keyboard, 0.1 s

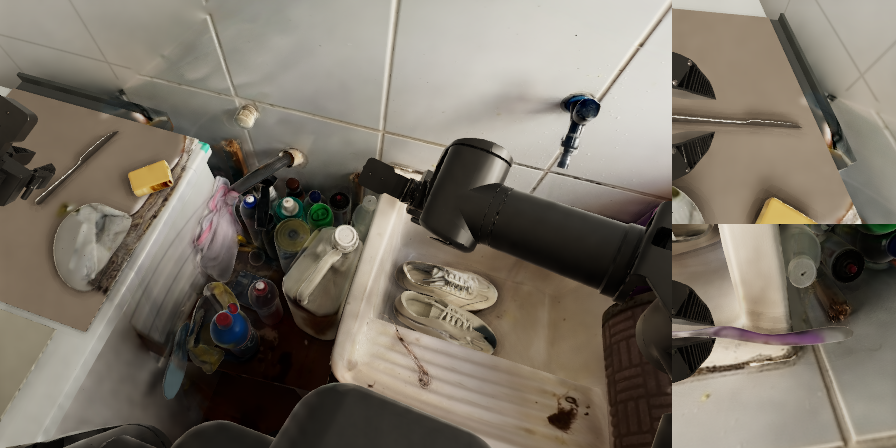R 168 733 441, 8 82 56, 40 -54 74, 9. L -520 613 428, -14 74 65, 76 50 -41, 28. Camera 751, 0 89 45, 100 0 0

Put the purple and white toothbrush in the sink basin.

R> d1 r9 s9 e1 x9
